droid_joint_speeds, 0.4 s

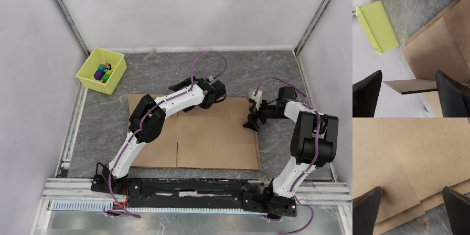R joints -5 107 60 -27 -51 -68, 365 -226 33, 25 76 -60, 94 -33 -2, 85. L joints -46 133 113 -70 -56 2, 394 106 117, 59 58 -57, -43 -37 -82, 74. Camera -166 -6 977, 46 10 -88, 13 -99 -4

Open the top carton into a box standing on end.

[-0.01, -0.08, 0.09, -0.16, -0.01, -0.01, 0.00, -0.24, -0.20, -0.09, -0.22, 0.32, 0.34, 0.13]
